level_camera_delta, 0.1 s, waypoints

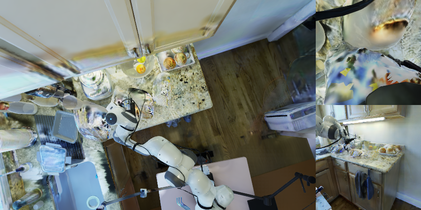R -233 1367 87, 7 97 22, 6 22 -97, 78. Camera 1424, 0 100 9, 100 0 0

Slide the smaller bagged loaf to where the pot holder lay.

R495530515503498504510
